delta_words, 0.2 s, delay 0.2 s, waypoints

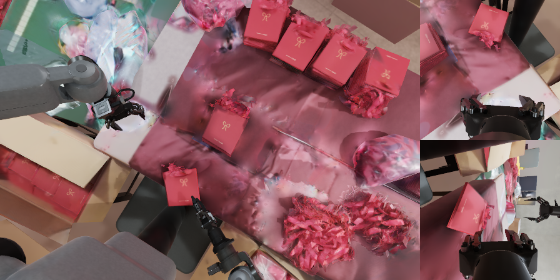R -52 849 -140, -51 39 76, -27 -92 29, 52. L -277 811 132, 11 97 -23, -90 0 -43, 89. Camera 951, 0 100 9, 100 0 0

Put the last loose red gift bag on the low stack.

R left 31 down 16 near 49 tipaway 1 cw 5 tipleft 3 open 1 L away 1
